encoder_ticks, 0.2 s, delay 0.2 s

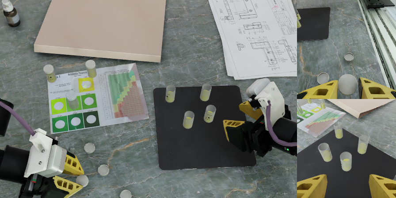R joints 7 66 10 24 -34 -19, 267 -179 74, 62 64 -45, 71 -70 -1, 47. L joints -8 68 19 -24 62 72, 136 124 72, -5 -90 -44, -100 6 -1, 22. Camera -112 2 711, 55 -1 -83, 0 -100 1
2126,2804,2165,2316,1661,1830,47,1961,2818,2264,1771,2759,2866,22

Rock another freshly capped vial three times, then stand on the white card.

2181,2998,2189,2497,1688,1848,47,1961,2818,2264,1771,2759,2866,0
